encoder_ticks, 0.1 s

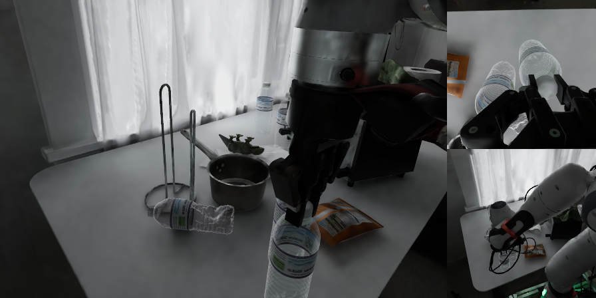R joints 24 -20 15 -164 7 145 31, 276 220 186, 0 0 -100, -5 100 0, 28. Camera 120 491 412, 69 -58 -43, -63 -77 4
2326,1815,2224,183,2129,3697,2401,28

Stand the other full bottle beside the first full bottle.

2323,1832,2228,200,2123,3696,2406,0
